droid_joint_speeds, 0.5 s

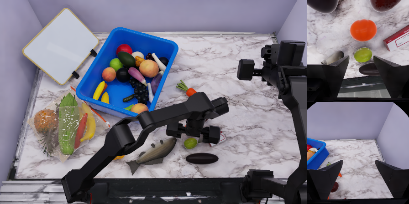R joints -2 70 74 -44 0 1, 354 -314 281, 77 -3 -63, -4 -100 0, 86. L joints -64 134 118 -77 4 -54, 182 -100 47, -9 1 -100, -18 -98 0, 61. Camera -165 41 948, 49 0 -87, 1 -100 0

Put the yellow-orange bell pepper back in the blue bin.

[0.00, 0.00, 0.00, 0.00, 0.00, 0.00, 0.00, 0.13, -1.03, -1.21, 0.23, -0.20, -0.14, 0.12]
